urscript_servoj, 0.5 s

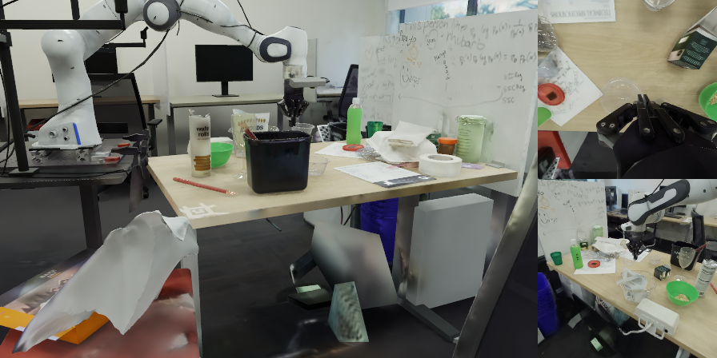R joints -2 58 5 -62 -2 118 -109, 771 12 140, -2 3 -100, -95 -32 1, 7. Camera 451 -1581 382, 14 95 -27, 99 -14 0
servoj([-0.0421, 1.0040, 0.0798, -1.0748, -0.0283, 2.0559, -1.9058])
rq_move(235)

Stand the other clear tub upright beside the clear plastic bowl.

servoj([0.0374, 1.0798, 0.0597, -1.0456, -0.0456, 2.1196, -1.8097])
rq_move(238)
